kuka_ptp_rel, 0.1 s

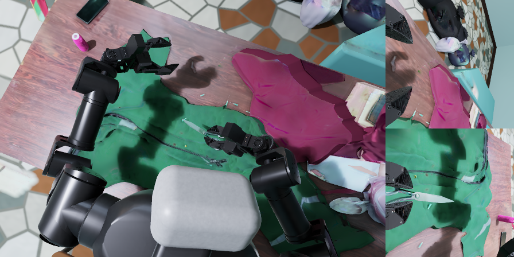R joints -10 -31 40 -125 10 48 58, 313 31 162, 4 70 -71, 100 -6 0, 21. L joints -5 27 7 -102 0 30 -58, 534 250 221, 61 -63 -49, -75 -66 -7, 74. Camera 137 23 1185, 17 7 -98, 37 -93 0

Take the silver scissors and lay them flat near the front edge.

R: GRIP(0.0)
L: PTP_REL {A1 0.12, A2 -0.27, A3 -1.64, A4 -1.19, A5 -2.78, A6 -2.23, A7 -5.23}
L: GRIP(74.7)
